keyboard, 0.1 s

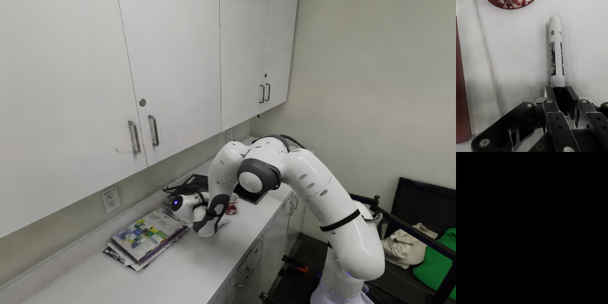R -71 848 883, 40 81 43, 69 4 -72, 18. Camera 866, 0 42 91, 100 0 0

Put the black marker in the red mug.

> d2 r18 w2 e3 j3 x18
